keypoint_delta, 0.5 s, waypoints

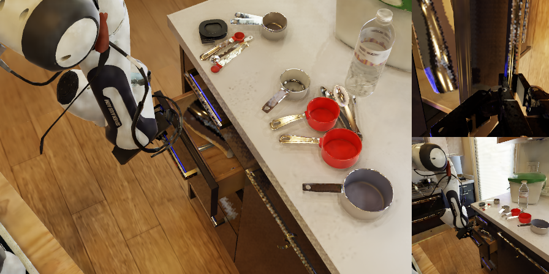R -114 1098 710, 46 86 24, -76 52 -40, 16. Camera 870, 0 84 54, 100 0 0

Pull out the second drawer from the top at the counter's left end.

R410489454457530476478507488
